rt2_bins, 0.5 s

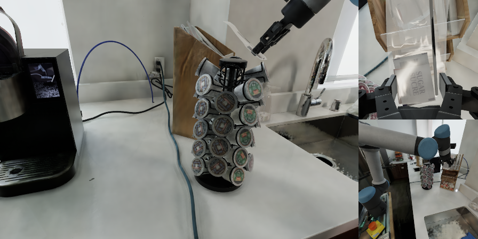R 681 -117 347, 56 25 -79, 34 -94 -5, 51. Camera 260 474 411, 75 -52 -42, -56 -83 3

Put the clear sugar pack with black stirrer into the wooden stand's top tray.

0 174 144 159 126 113 148 166
